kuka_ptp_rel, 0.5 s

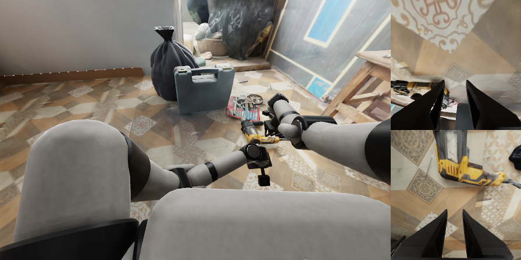R joints -40 4 12 -40 -53 64 -59, 575 -344 160, 3 1 -100, 18 -98 0, 28. L joints -9 -9 -62 -81 -102 -21 -77, 407 -220 124, 32 -9 -94, -5 99 -11, 40. Torso joints 11. Base. Camera 60 60 733, 69 2 -73, 3 -100 0

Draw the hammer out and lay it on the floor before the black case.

R: GRIP(27.9)
L: GRIP(39.2)
SET_base({forward 23.6, left 7.9, turn_left -0.70})
